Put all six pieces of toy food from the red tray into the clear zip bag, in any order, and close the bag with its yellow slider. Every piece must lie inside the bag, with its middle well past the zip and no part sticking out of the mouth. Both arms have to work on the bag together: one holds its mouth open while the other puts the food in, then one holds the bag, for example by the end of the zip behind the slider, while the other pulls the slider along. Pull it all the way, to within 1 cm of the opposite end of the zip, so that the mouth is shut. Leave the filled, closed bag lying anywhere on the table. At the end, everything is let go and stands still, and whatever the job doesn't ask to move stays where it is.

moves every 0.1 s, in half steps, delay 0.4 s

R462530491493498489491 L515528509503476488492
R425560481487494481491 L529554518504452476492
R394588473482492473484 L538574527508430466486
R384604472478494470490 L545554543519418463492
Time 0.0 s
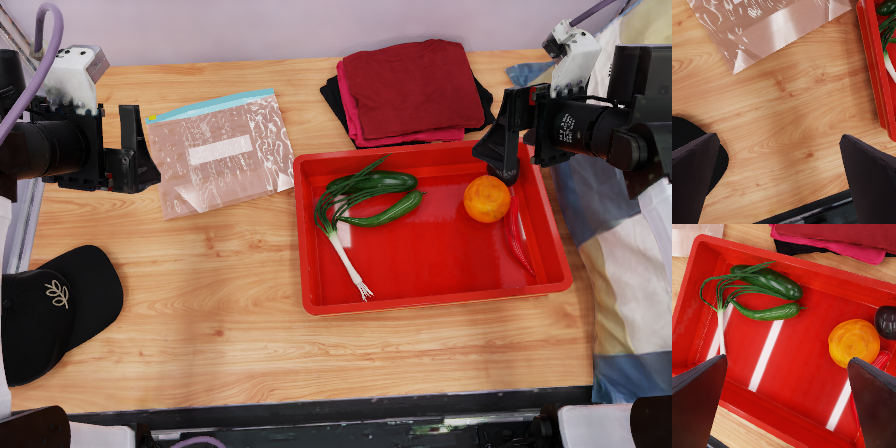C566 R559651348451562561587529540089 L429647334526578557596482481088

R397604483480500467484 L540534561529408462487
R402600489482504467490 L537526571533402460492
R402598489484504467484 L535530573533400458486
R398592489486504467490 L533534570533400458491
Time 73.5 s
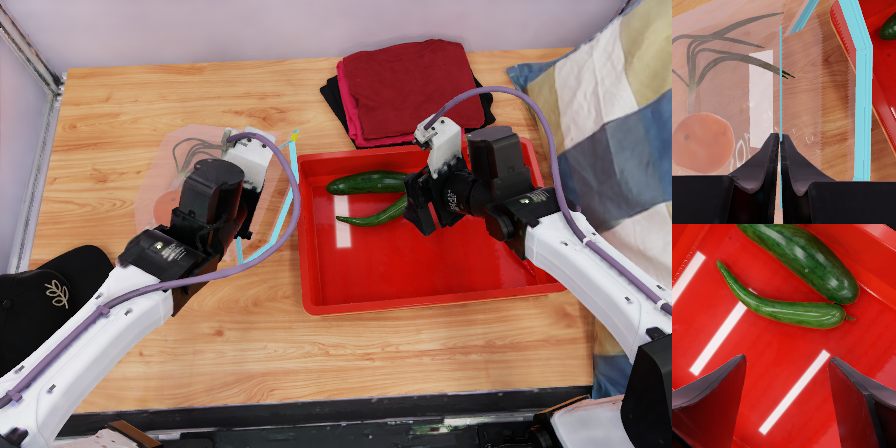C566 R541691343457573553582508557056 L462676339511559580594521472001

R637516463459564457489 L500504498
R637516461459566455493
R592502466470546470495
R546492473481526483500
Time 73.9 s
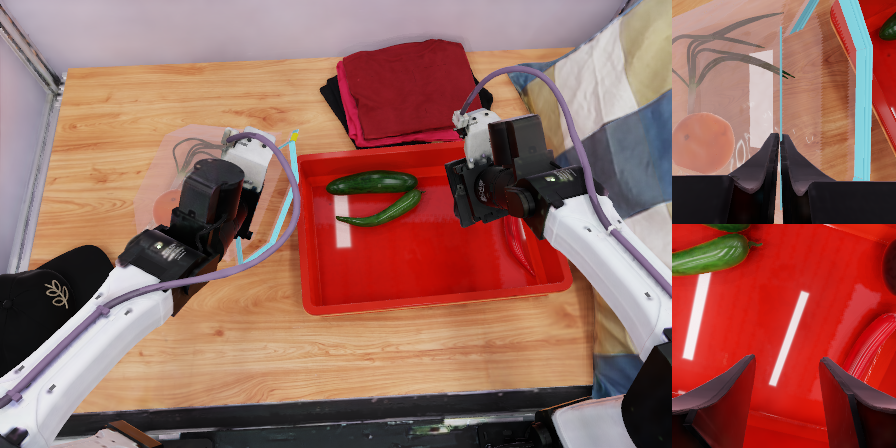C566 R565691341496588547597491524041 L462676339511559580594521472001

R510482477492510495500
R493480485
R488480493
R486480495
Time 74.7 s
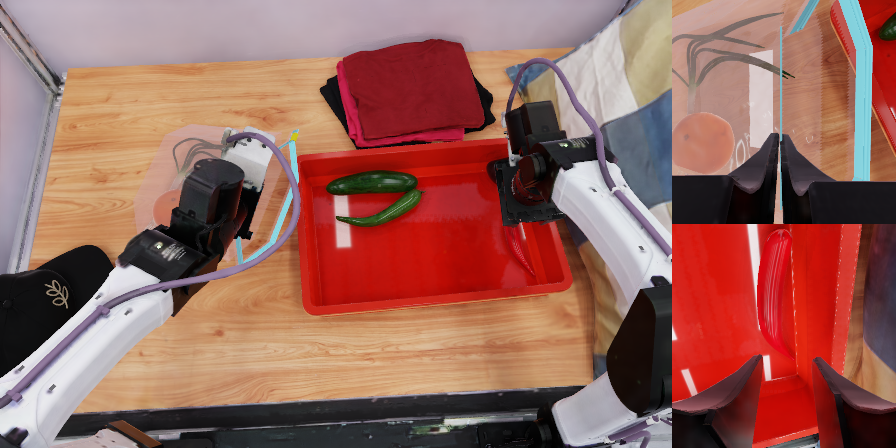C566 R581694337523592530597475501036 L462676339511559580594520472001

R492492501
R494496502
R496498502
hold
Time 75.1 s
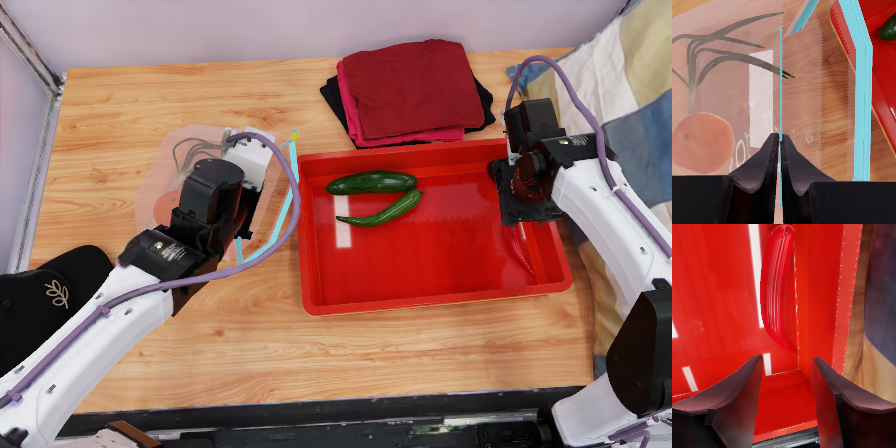C566 R580692336522593530597476502036 L462676339511559580594520472002

hold
hold
R505528514
R508554529500496500500
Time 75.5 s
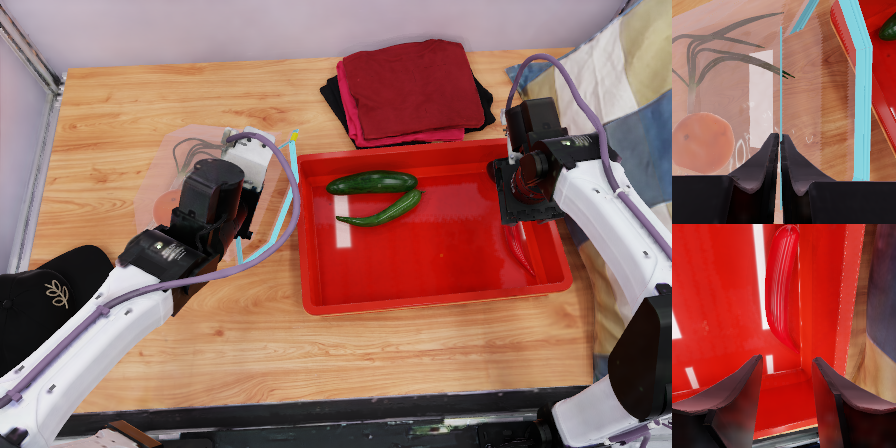C566 R579691336521593531597477502036 L462676339511559580594520472001

R508560531
R512580527496496498500
R515586517492496497500
R517582513492496497500
R517574511494496498500
R514566505494496498500
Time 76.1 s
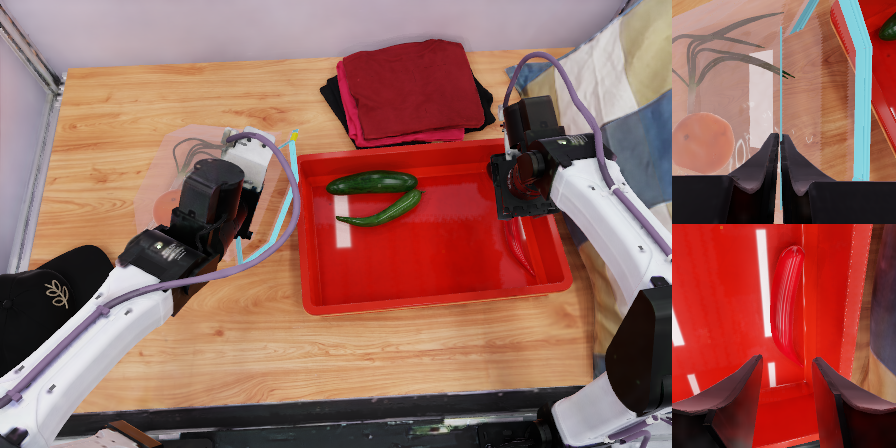C566 R578696341520592534598478502036 L462676339511559580594520472001

R512560501494498498500
R512556497494498498500
R512552495494498498500
R513550491492498497500
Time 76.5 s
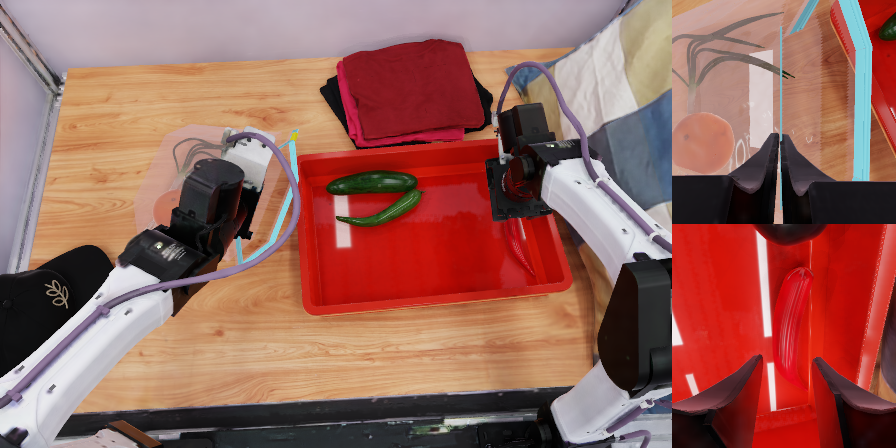C566 R579703343519592534598478503036 L462676339511559580594520472001

R515550491492498497500
R515554491492498497500
R515552489490498497500
R513546487490498497500
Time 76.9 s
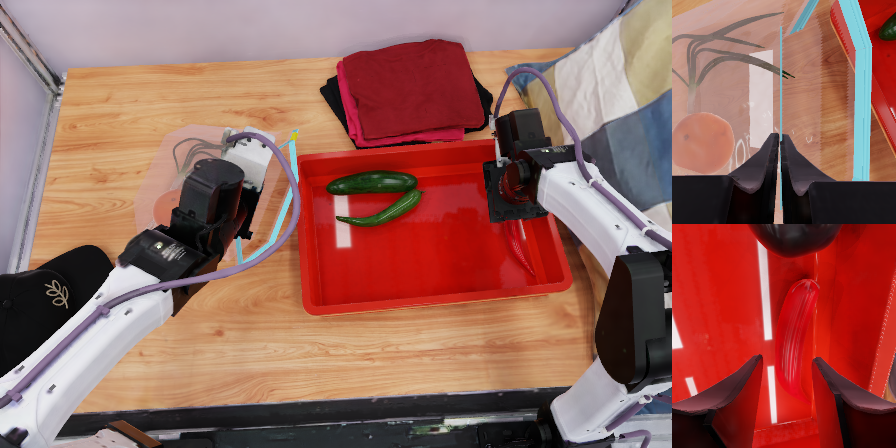C566 R579705344519592534598479503036 L462676339511559580594520472002

R513538489492498497500
R513534487492498495500
R513534487492498495500
R513534485490498495500
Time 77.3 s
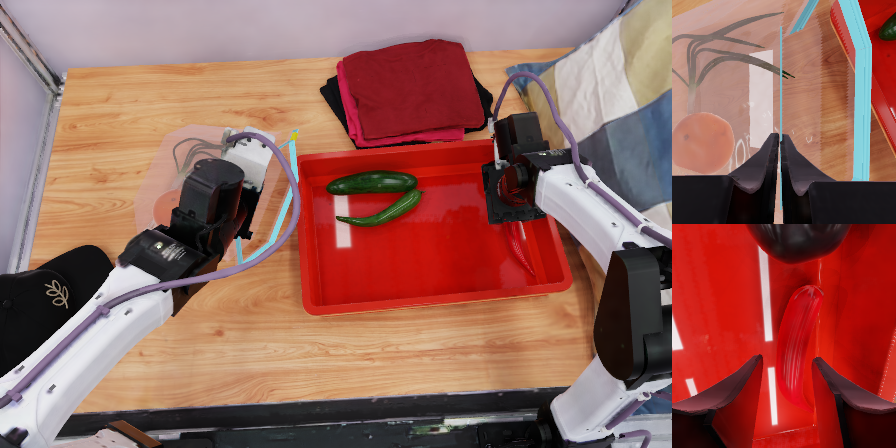C566 R579708344519592534598479503036 L462676339511559580594520472001

R513530487492498497500
R511520491494498498500
R506508496
hold
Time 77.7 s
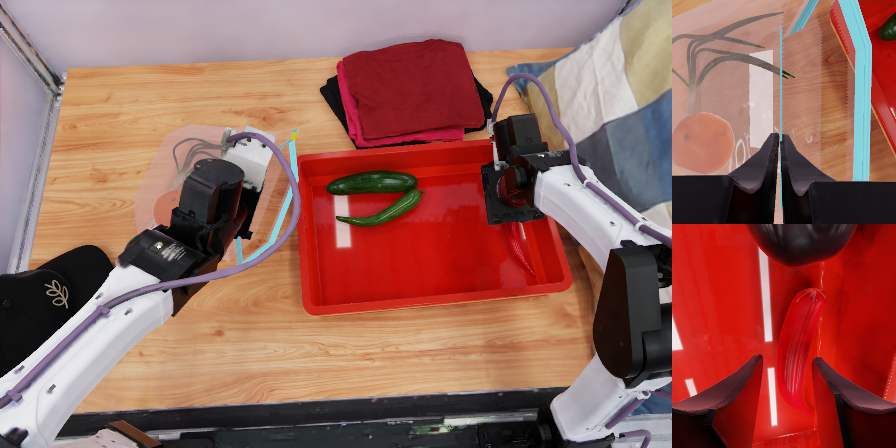C566 R580710343519592533598478504036 L462676339511559580594520472001

R500498504
hold
R498498500500502500495
R498498500500502500495
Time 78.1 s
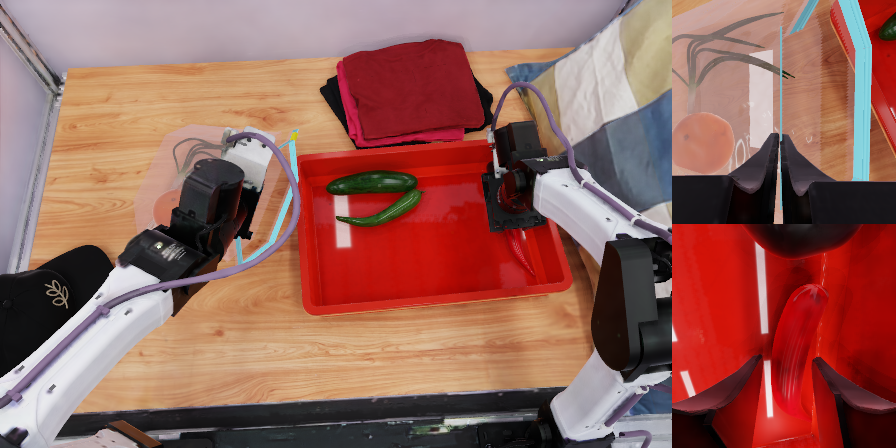C566 R581712342520593531597478505036 L462676339511559580594520472001

R498498500500502500490
R500498500500502500490
R500498500500502500490
R500498500500502500490
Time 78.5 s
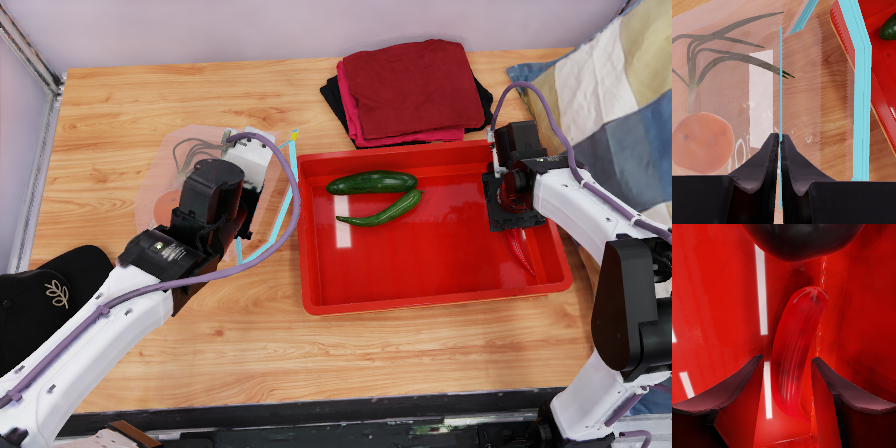C566 R581712342520593532597478505030 L462676339511559580594520472002

R500498500500502500495
R500498500500502500490
R500498500500502500495
R500498500500500500495
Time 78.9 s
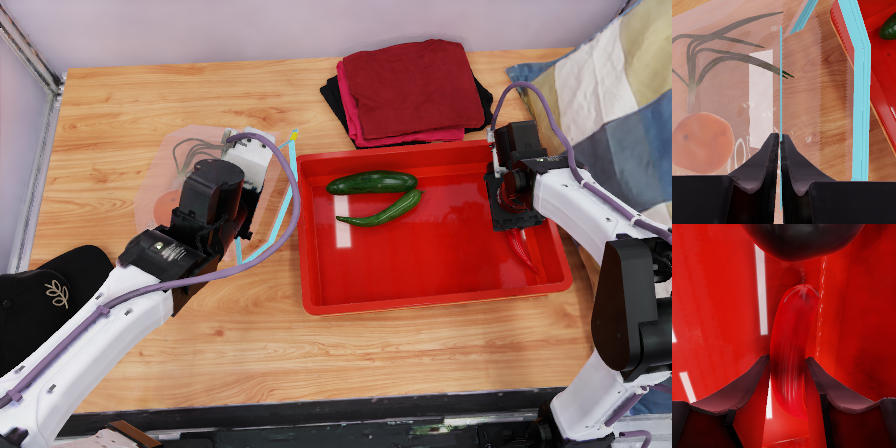C566 R581712342520593532597478505023 L462676339511559580594520472002

R502498500500500500495
R502498500500500500505
hold
hold
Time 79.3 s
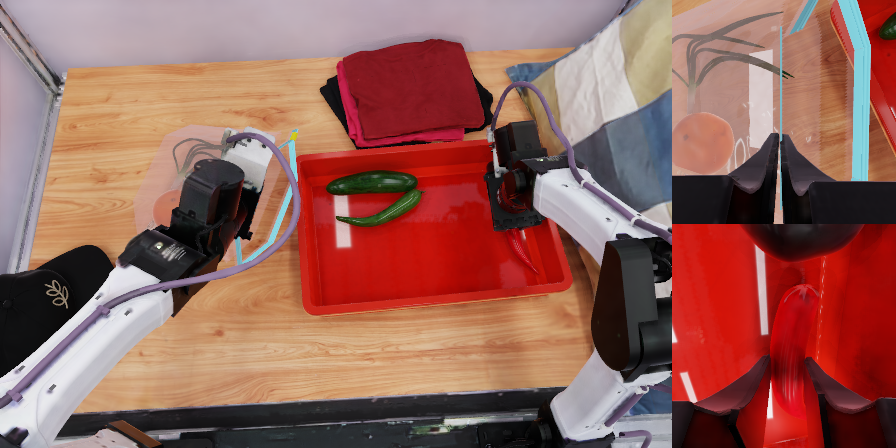C566 R581712342520593532597478505022 L462676339511559580594520472001

R488462499
R476424498
R464390500
R454370497
R435372486501502512500
R422382475498506526500
R390404467493510548500
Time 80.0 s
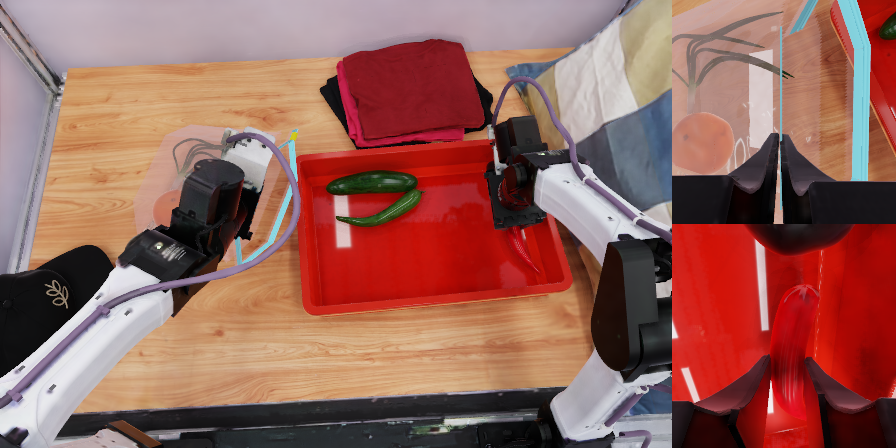C566 R578704344519593530597478505022 L462676339511559580594520472002

R362422461490510565500
R339428457489510577500
R326428458490512584500
R320422462492512588500
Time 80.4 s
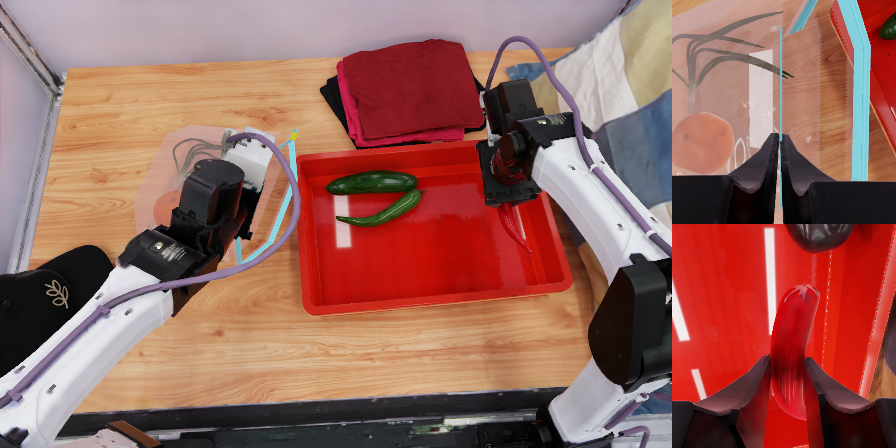C566 R569689345513594532599486503022 L462676339511559580594520472002

R318414468494512590500
R315406476498512592500
R313400483502514594500
R311400485502512596500
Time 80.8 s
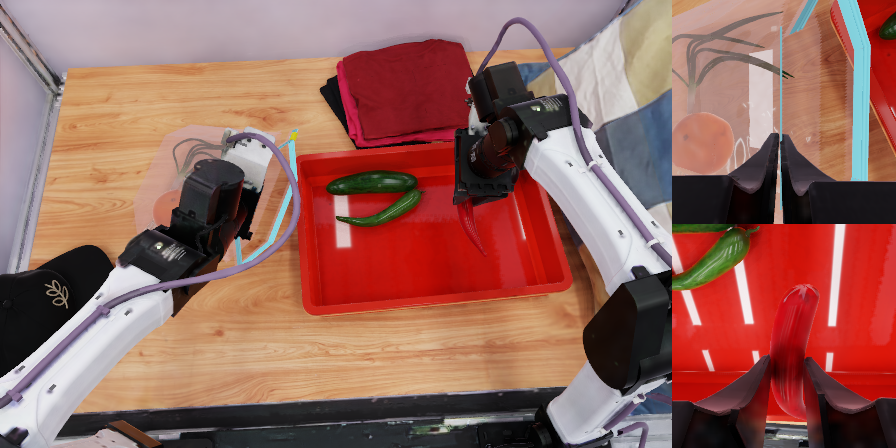C566 R547683340484595526598518496022 L462676339511559580594520472002

R313404481500512596500
R320412488500510592500
R328416494500510588500
R349440508505506569500
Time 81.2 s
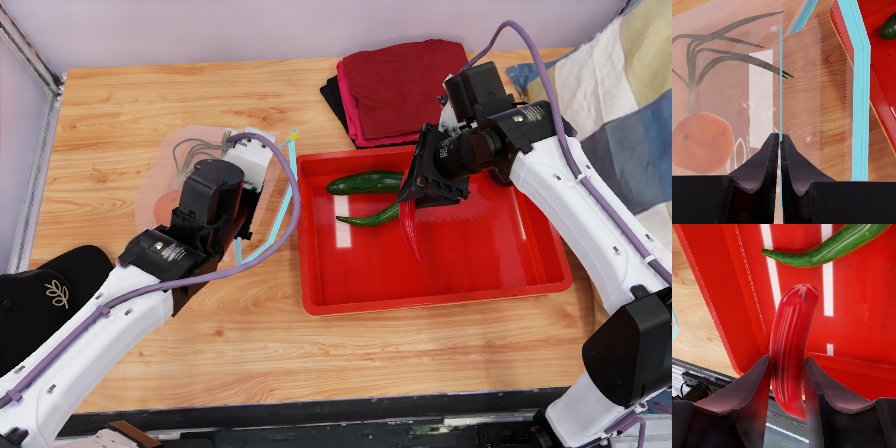C566 R519674336448581527581557487022 L462676339511559580594520472002

R368462519509502549500
R394486525510498533500
R414512526507498520500
R430510525509498515500
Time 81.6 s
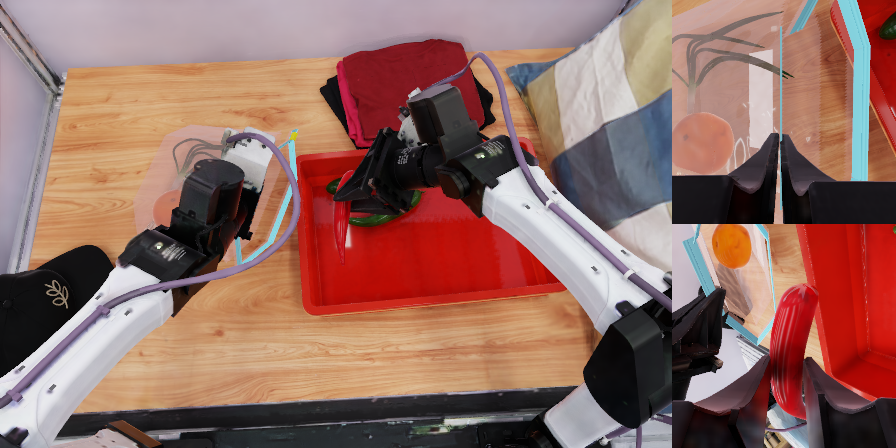C566 R496670334427562529558579480022 L462676339511559580594520472001

R436496526513498513500
R436486526515498513500
R436488526515498513500
R438498524513498511500
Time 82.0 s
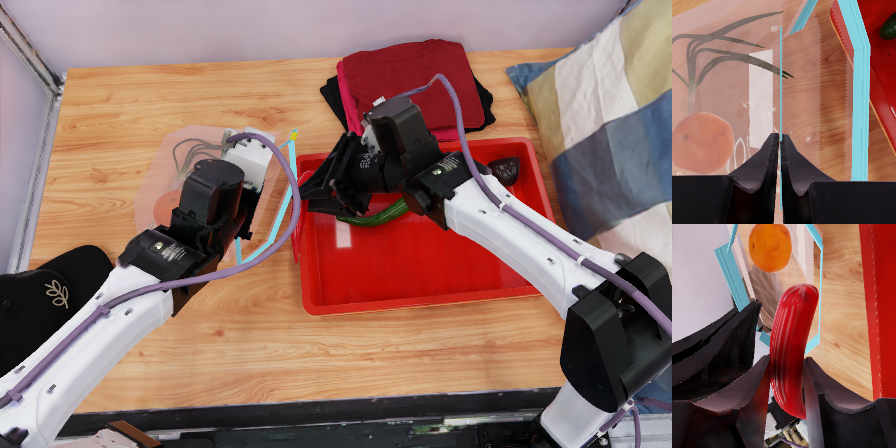C566 R486676336424559527554581477022 L462676339511559580594520472002

R438502522513498511500
R439504520513498511500
R439500520513498511500
R453488517513496511500
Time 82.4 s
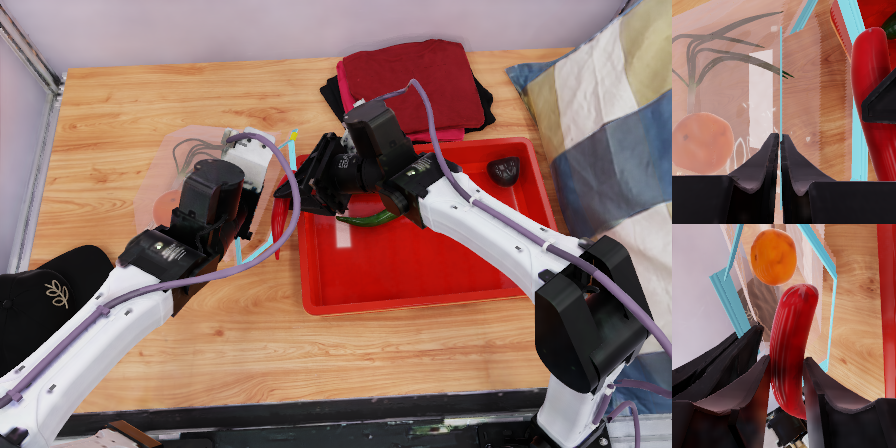C566 R479679339423557529553582478022 L462676339511559580594520472002

R465476514513496511500
R477468511513498511500
R481466509511498511500
R482468507511496511500
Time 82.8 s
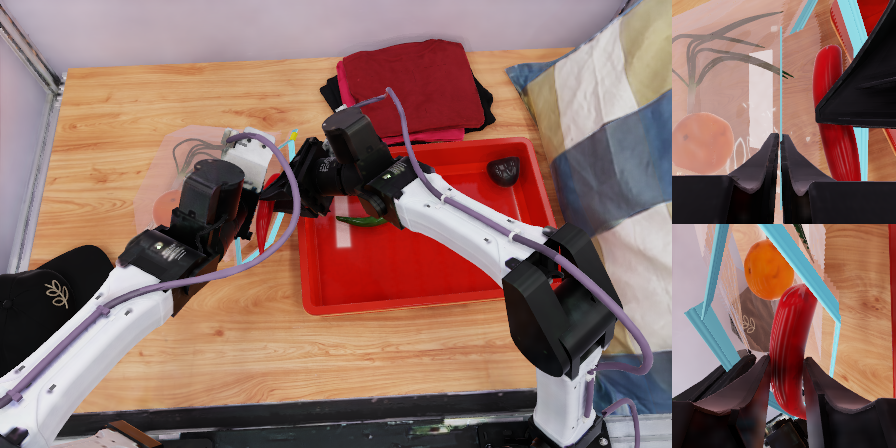C566 R472685341423558529553582478022 L462676339511560580594520472002

R482468505511496511500
R484472505511496509500
R488482501508498507500
R494490500504498504500
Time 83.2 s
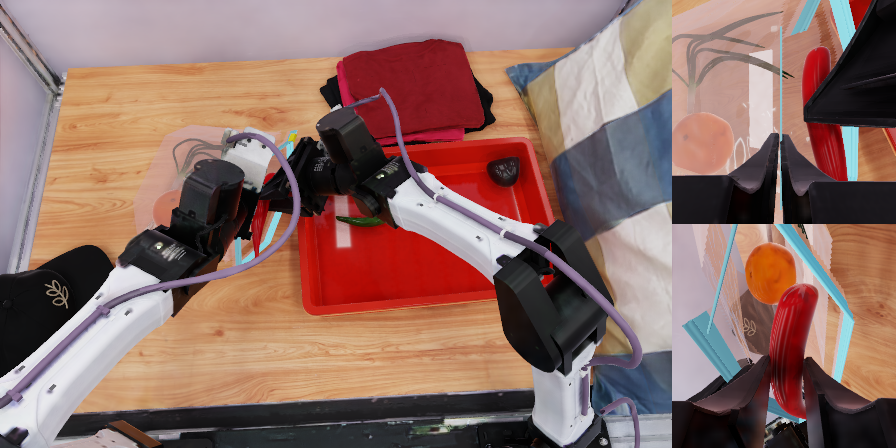C566 R472685341423557529552582478022 L462676339511560580594520472002

R498494500
hold
hold
hold
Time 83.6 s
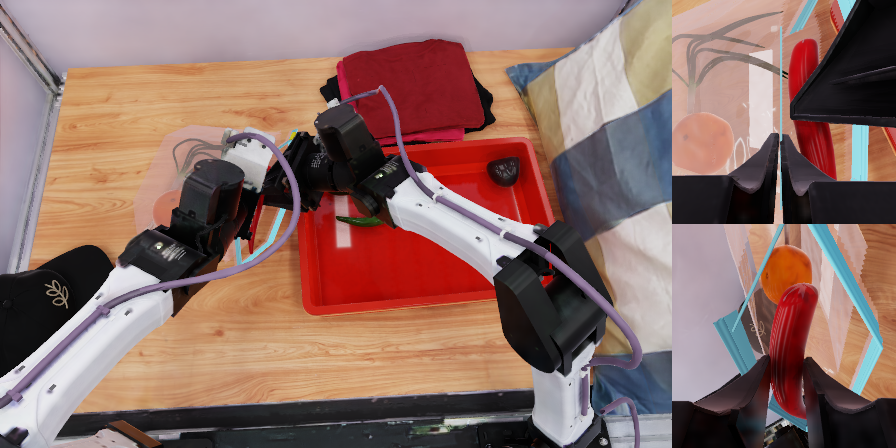C566 R469681342420552531549585483022 L462676339511560580594520472002

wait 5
R502500498500500500516
R502502498500500500516
R502502498500500500513
hold
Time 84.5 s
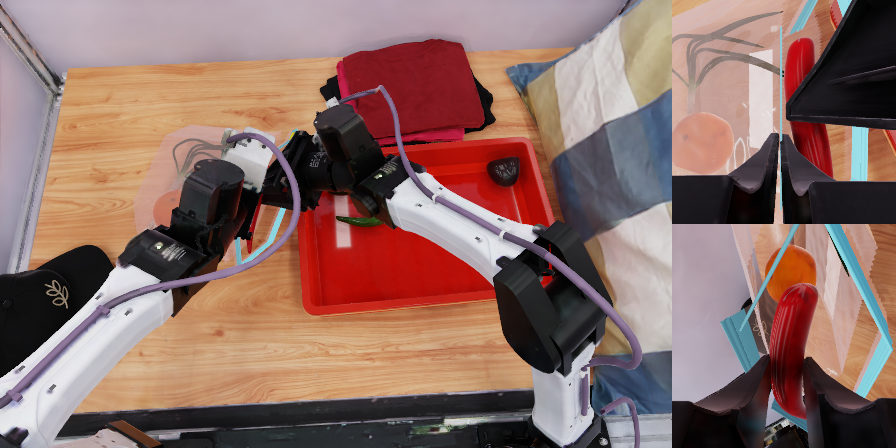C566 R469681342420552531549586483024 L462676339511560580594520472002

hold
hold
hold
hold
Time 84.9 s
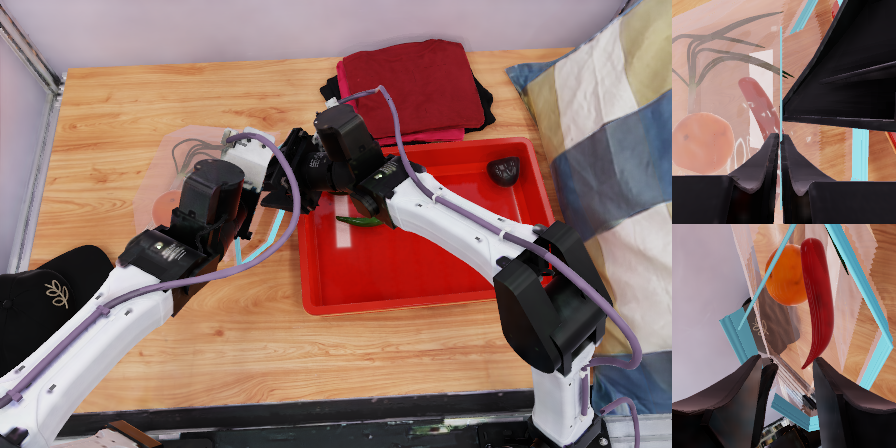C566 R469681342420552531549586483037 L461676339511559580594521472002

hold
hold
hold
R527478490
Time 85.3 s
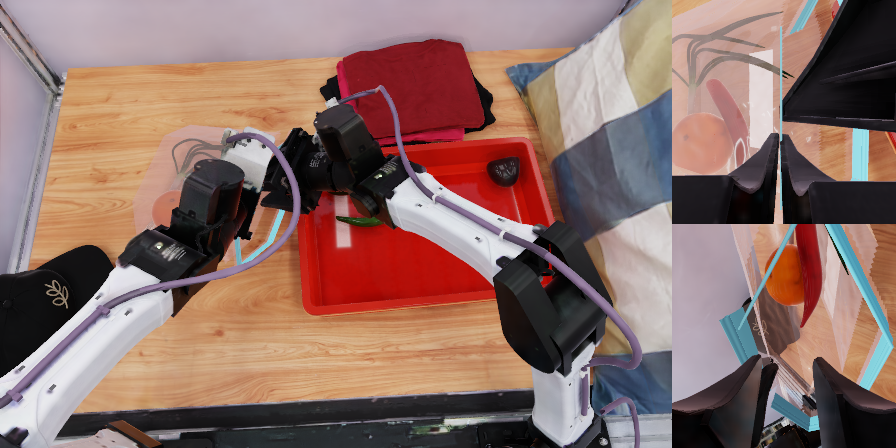C566 R469681342420552531549586483037 L461676339511559580594521472002

R551454481
R572428473
R584406472
R594418478504502494500
R600448479501504486500
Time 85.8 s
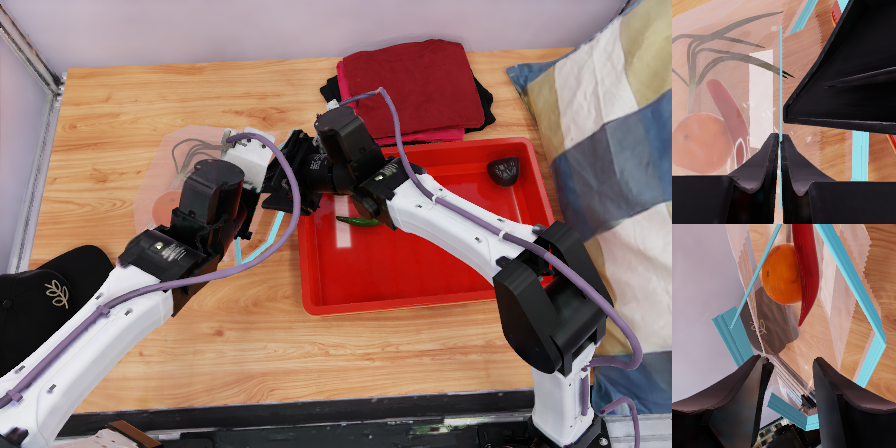C566 R471682340420553530550585482037 L461676339511559580594521472002

R620502498499518462505
R641542515498530444505
R660570531499542428508
R674578542501548420505
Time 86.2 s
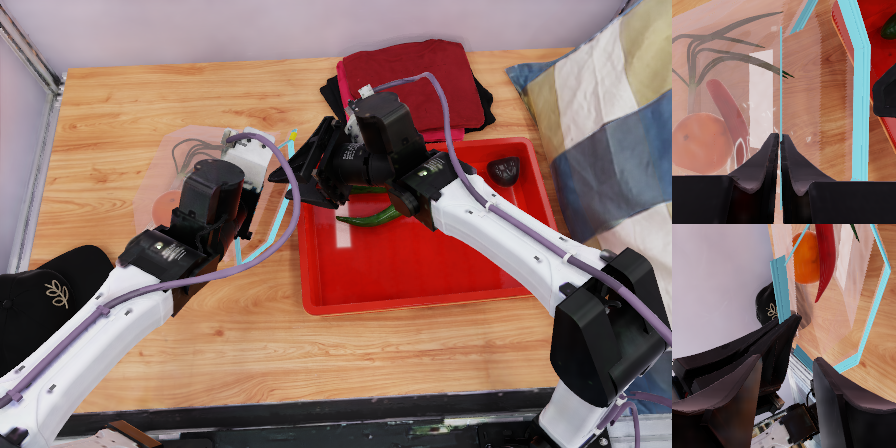C566 R486664339420549535547587485038 L461676339511559580594521472001

R683578546504550416507
R689574549506552414500
R691566549506552412507
R693560547508552412505
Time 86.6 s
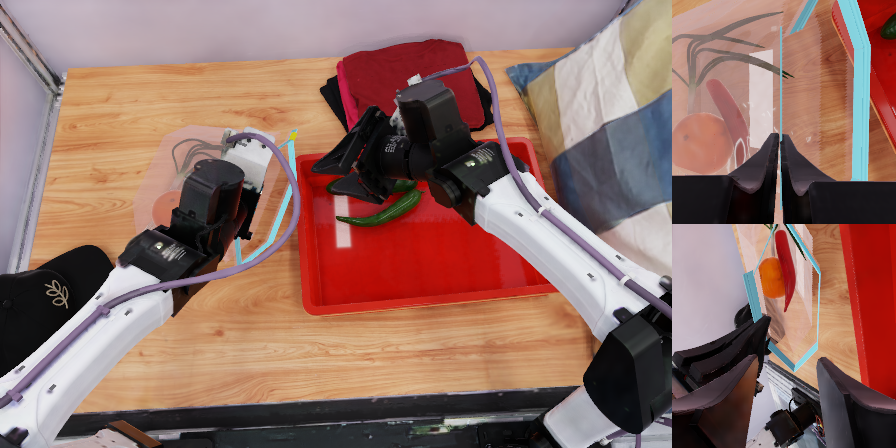C566 R503668343439564546562575477046 L461676339511559580594521472001

R695554547508554412507
R697554547508554412500
R701562548504556410507
R703572546500556410505
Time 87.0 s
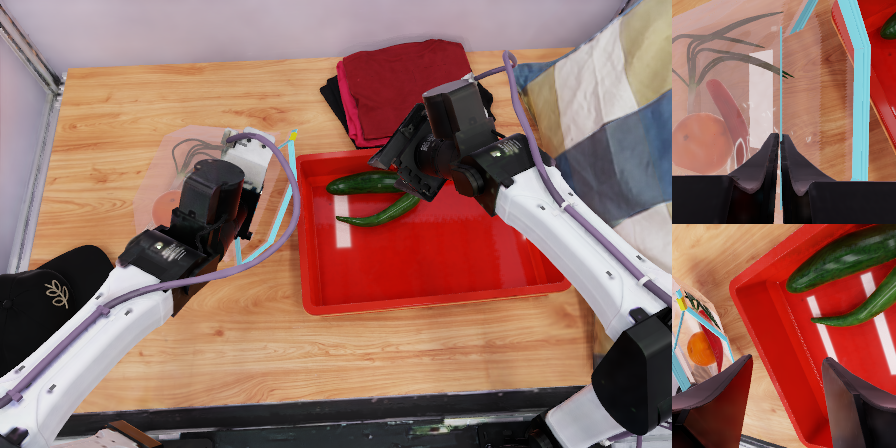C566 R527677350477577559576552462054 L461676339511559580594521472001

R702574544500558410507
R700564543502556410500
R646536530503542430500
R595514516501526450500
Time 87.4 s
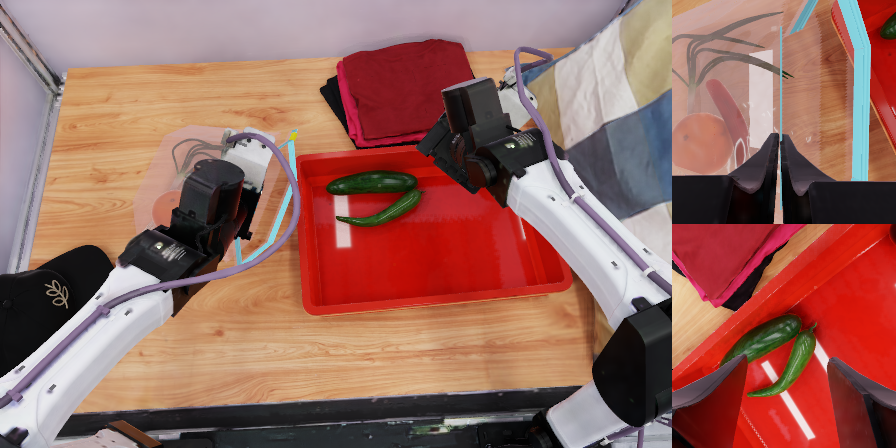C566 R551682359519574564578528444062 L461676339511560580594521472001

R552498501500514468500
R530494496500508476500
R524500494497508480500
R523502491495506482500
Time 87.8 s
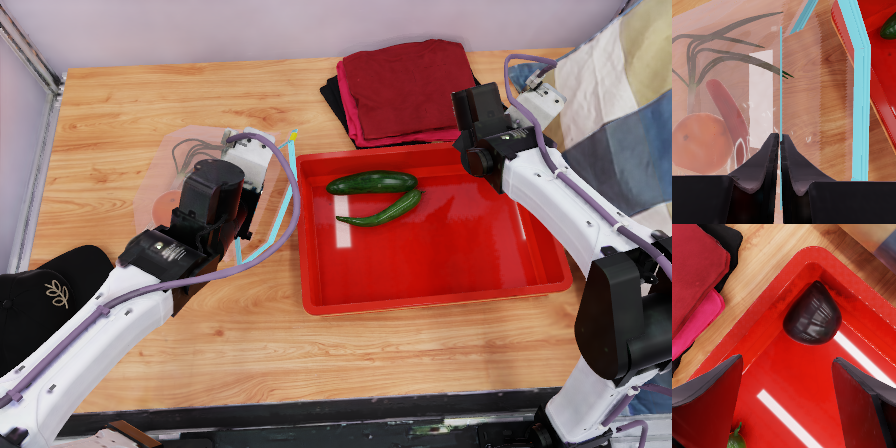C566 R573690365553563557570506428065 L461676339511560580594521472001

R519506491495506484500
R513508491495504488500
R507510492495502492500
R502508494494500496500
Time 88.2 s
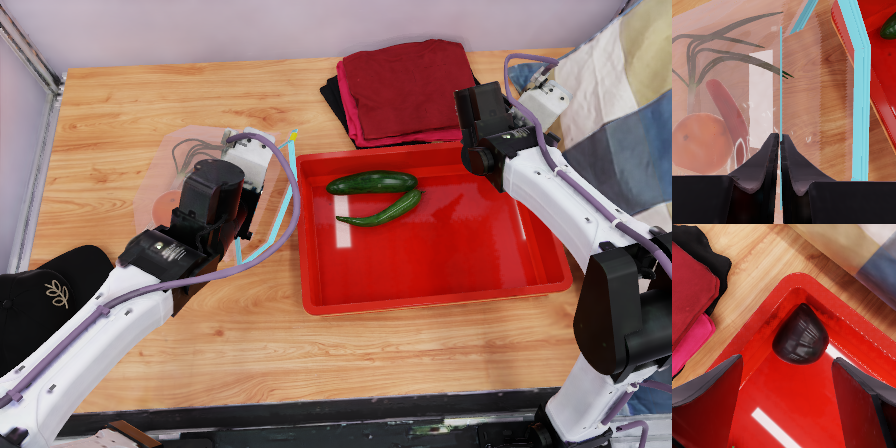C566 R575689365557559557568504427065 L461676339511560580594521472001

R500504494
R500504496
hold
hold
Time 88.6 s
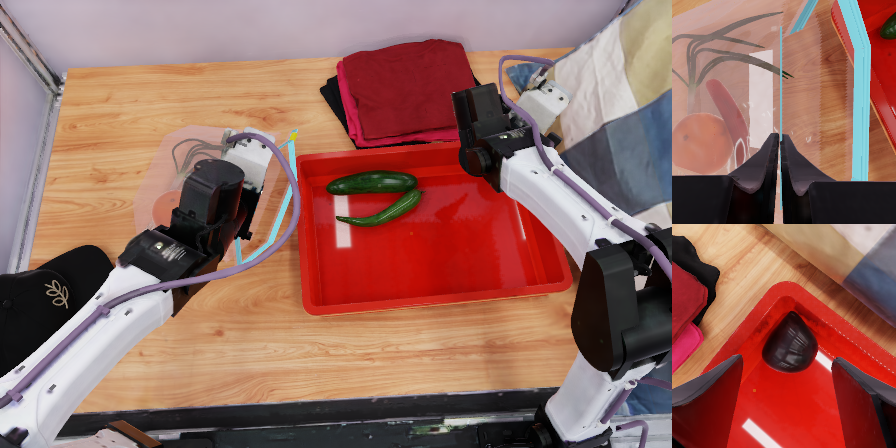C566 R576689365561557556567500426065 L461676339511560580594521472001

hold
hold
hold
R502528506502494502500
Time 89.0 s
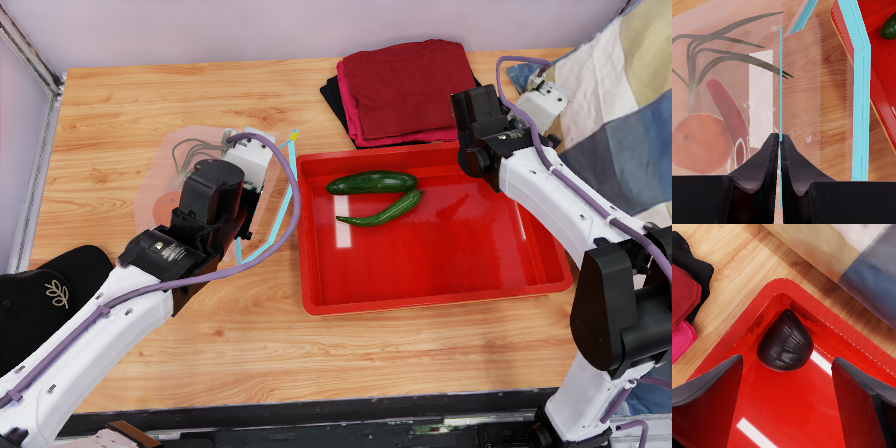C566 R577690364561557555567498426065 L461676339511560580594521472002

R505554508502490502500
R505558510502490502500
R503556516504490504500
R502544528508490507500
R502540526509492509500
R501528522507494509500
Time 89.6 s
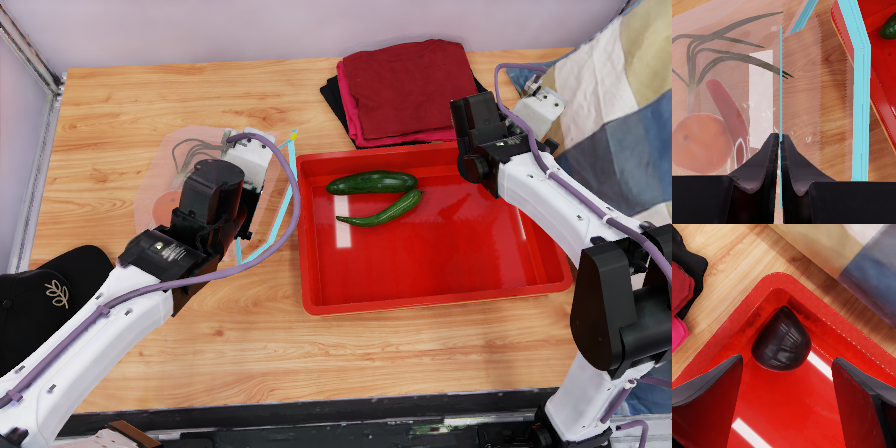C566 R577696362561558555569495428065 L461676339511560580594521472001

R499524520507496509500
R499520520507496509500
R499524516506496506500
R501526512504498506500
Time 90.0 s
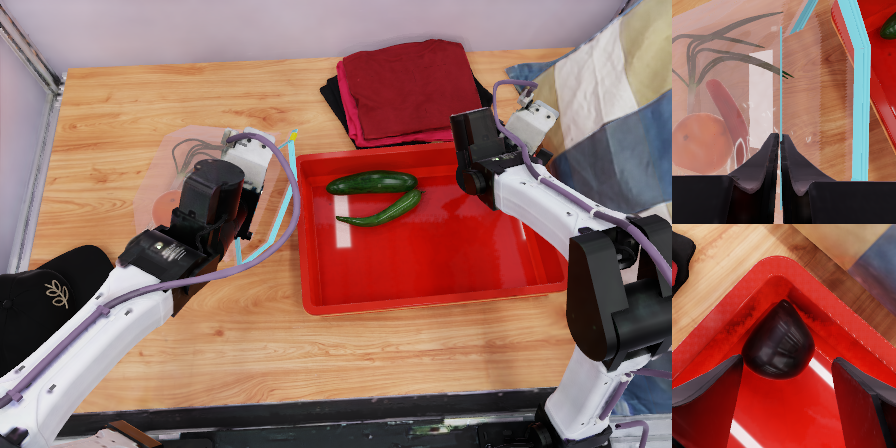C566 R578703364559557557572495430065 L461676339511560580594521472001

R501520510504498506500
R499518510504498506500
R499518510506498506500
R499522508504498506500
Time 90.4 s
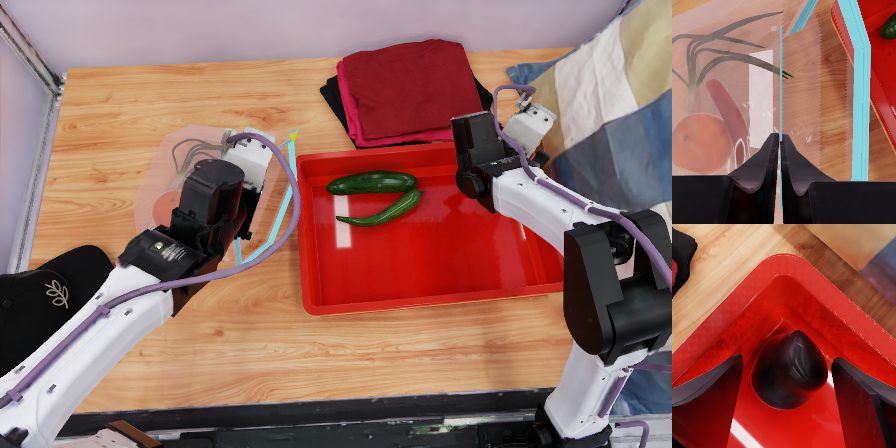C566 R578706365559557558572496431065 L461676339511560580594521472001

R500520506504498506500
R499512508504498506500
R499506508504498506500
R499504508504498506500
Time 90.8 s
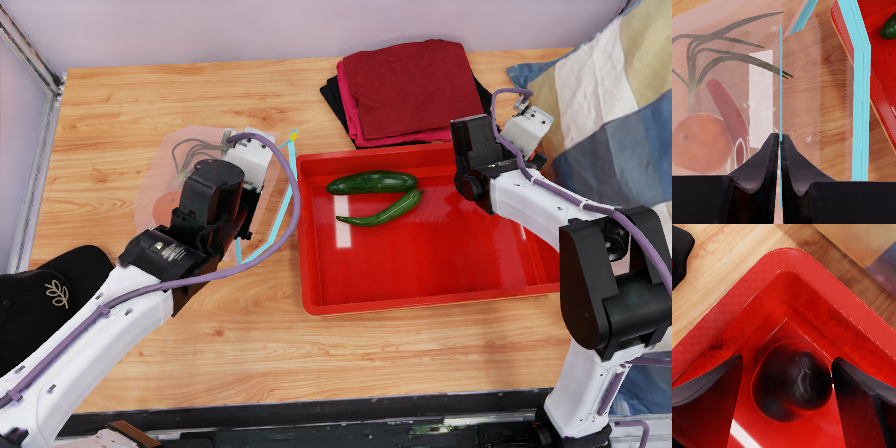C566 R578708365558557558572496431065 L461676339511560580594521472001

R499504508504498506500
R499504508504498506500
R500504506504500506500
R500504504
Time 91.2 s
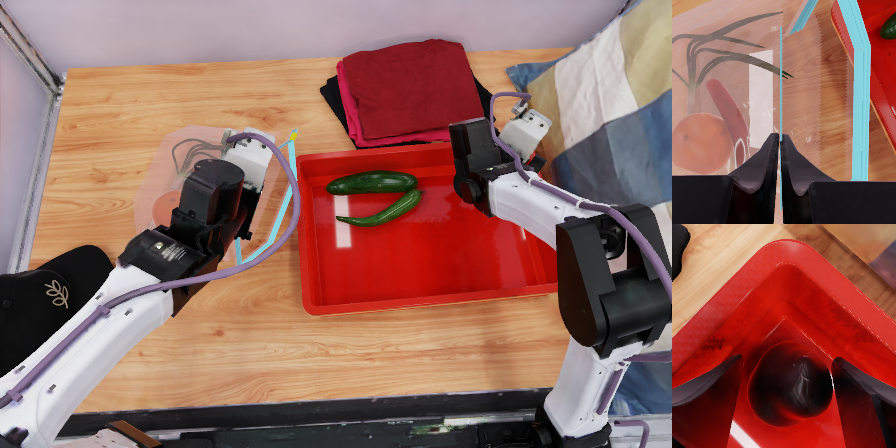C566 R578709365558557558572496431065 L461676339511560580594521472002

hold
hold
hold
R500500498500500500460
